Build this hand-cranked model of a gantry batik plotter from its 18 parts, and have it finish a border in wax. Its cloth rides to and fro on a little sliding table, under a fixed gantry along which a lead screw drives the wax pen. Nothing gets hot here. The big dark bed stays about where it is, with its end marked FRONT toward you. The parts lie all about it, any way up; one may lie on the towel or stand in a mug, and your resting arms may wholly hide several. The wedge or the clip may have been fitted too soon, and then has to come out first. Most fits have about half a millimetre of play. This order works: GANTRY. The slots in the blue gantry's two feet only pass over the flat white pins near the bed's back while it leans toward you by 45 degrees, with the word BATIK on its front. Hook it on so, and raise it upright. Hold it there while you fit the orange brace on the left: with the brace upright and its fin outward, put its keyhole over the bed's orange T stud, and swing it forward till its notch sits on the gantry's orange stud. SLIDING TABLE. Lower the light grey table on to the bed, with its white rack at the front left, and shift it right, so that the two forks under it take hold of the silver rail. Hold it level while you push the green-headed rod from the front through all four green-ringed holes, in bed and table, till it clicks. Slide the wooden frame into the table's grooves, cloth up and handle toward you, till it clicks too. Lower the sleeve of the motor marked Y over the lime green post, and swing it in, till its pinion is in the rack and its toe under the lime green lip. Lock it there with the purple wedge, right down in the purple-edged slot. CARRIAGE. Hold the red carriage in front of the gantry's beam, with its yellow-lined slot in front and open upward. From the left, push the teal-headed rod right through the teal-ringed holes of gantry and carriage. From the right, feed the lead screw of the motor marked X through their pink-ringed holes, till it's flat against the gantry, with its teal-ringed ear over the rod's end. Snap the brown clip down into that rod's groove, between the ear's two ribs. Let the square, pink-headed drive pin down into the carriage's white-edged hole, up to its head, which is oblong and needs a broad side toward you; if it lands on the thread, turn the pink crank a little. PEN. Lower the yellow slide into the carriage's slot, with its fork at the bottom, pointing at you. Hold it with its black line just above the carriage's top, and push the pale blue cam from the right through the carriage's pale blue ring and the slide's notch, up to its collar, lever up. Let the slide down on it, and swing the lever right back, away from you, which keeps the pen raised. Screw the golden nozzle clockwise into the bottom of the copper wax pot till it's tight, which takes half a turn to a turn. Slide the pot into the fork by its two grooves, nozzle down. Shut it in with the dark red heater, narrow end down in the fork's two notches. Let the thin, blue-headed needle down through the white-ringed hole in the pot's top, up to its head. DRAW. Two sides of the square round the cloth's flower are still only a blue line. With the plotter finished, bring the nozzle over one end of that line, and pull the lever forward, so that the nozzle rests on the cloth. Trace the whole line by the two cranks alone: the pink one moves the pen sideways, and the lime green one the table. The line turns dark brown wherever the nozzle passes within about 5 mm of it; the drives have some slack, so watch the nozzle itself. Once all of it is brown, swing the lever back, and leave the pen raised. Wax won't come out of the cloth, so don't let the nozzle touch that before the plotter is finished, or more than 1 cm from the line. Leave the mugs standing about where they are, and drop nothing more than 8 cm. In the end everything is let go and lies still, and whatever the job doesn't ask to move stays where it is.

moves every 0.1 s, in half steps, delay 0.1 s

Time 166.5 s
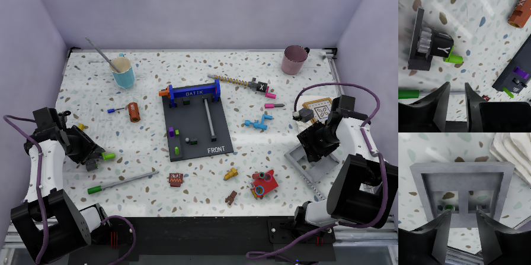C561 R593723352487597519582499558042 L419716350513590542561459568022

L488512433463450475500
L489512434463452475500
L491512435463452475500
L491514435462452472500
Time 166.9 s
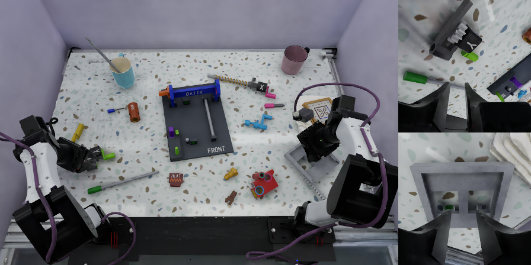C561 R593723352487597519582499558042 L414716343512593534539465585022

L491518435460452472500
L492518433460452472500
L494518434461454474500
L493516436463454475500
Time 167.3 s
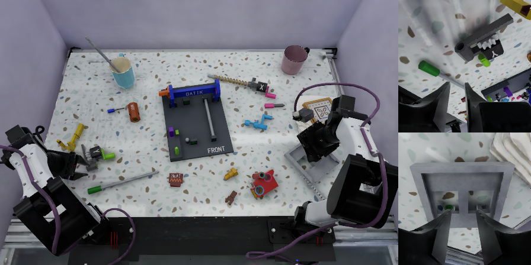C561 R593723352487597519582499558042 L409719336514596524514475596022

L495516437463454475500
L495516437463452475500
L494516443467454477500
L493514451470458478500
